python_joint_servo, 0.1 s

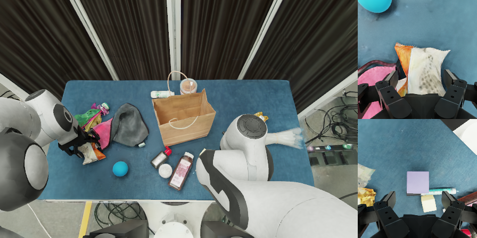R joints -7 -13 16 -164 8 152 97, 352 -204 118, 0 0 -100, -64 77 1, 76. L joints -4 24 22 -133 -19 131 136, 394 371 25, -33 -22 -92, -55 83 0, 74. Camera 182 -44 885, 39 2 -92, 2 -100 -2
right.servo_j([-0.122, -0.221, 0.288, -2.863, 0.138, 2.647, 1.695])
right.gripper.move(0.076)
left.servo_j([-0.064, 0.423, 0.383, -2.320, -0.340, 2.281, 2.367])
left.gripper.move(0.074)

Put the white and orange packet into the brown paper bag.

left.servo_j([-0.086, 0.328, 0.415, -2.336, -0.291, 2.210, 2.322])
left.gripper.move(0.035)
